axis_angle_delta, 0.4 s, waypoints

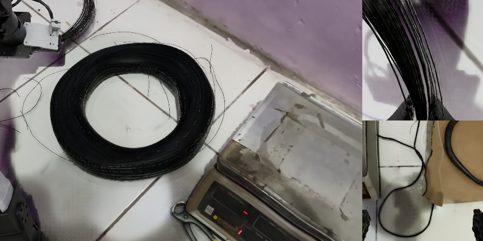R 275 -356 324, 50 0 -87, -1 -100 0, 94. L 276 671 47, 19 33 -93, -68 -64 -37, 19. Camera 96 6 700, 37 34 -87, 67 -74 0

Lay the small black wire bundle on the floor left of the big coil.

right position: 0.0 0.0 0.0
left position: 1.0 -0.9 -3.7; rotation: -0.82 -0.51 -0.26 5.7; gripper: 0.0
